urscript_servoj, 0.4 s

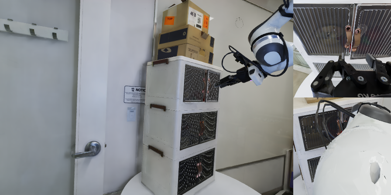R joints -18 -9 -6 -133 106 155 61, 588 -226 681, 91 7 -41, 7 -100 -1, 60. Camera 152 570 628, 82 -57 -4, -57 -82 5
servoj([-0.3130, -0.1646, -0.1035, -2.3289, 1.8461, 2.7094, 1.0610])
rq_move(79)

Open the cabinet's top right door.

servoj([-0.3205, -0.1799, -0.1034, -2.3431, 1.8184, 2.6852, 1.0637])
rq_move(78)
